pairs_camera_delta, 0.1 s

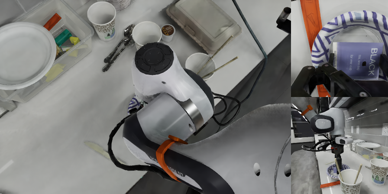R 26 46 758, 3 33 94, -86 49 -14, 77. Camera 768, 0 -33 -95

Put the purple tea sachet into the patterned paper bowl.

position x=-1 y=+6 z=+11 rotation rx=+0.4 ry=-1.8 rz=+0.1 grip=-11
